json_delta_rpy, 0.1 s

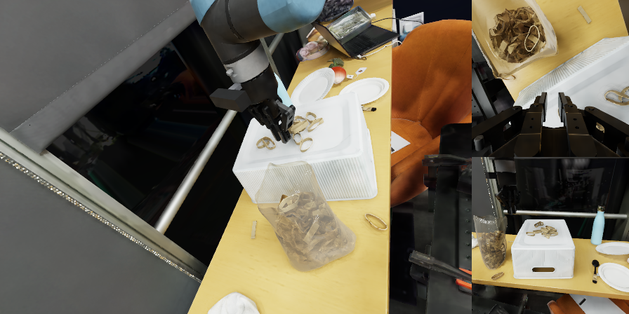R 592 56 279, 1 1 -100, 96 -27 0, 16. Camera 303 371 583, 69 -44 -57, -72 -51 -48

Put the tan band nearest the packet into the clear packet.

{"arm": {"position": {"x": -0.5, "y": -17.3, "z": -15.7}, "rotation": {"roll": 0.1, "pitch": -0.1, "yaw": 3.4}}}
